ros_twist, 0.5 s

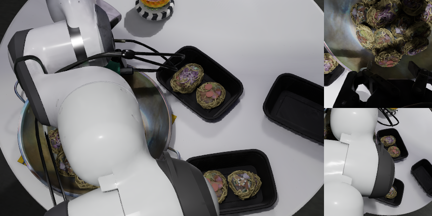R 735 -206 90, -3 -4 -100, 49 87 -5, 88. Camera 141 -13 1105, 40 -25 -88, -53 -85 0

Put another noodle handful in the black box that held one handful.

twist: {linear: {x: -0.002, y: -0.002, z: -0.041}, angular: {x: 0.00, y: 0.00, z: 0.00}}
gripper: {position: 0.088}
